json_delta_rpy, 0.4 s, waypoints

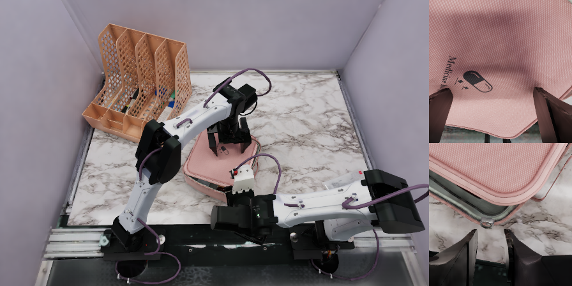R 111 -29 92, 72 13 -68, 19 -98 1, 27. L 282 -15 109, 1 -3 -100, 11 -99 3, 88. Camera -114 44 854, 49 -1 -87, -1 -100 0

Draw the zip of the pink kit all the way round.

{"right": {"position": {"x": -0.1, "y": -0.4, "z": -0.1}, "rotation": {"roll": 0.2, "pitch": 0.1, "yaw": -0.3}, "grip": 0.20}, "left": {"position": {"x": -5.1, "y": 4.4, "z": -15.1}, "rotation": {"roll": 2.2, "pitch": 1.1, "yaw": 0.0}, "grip": 1.00}}
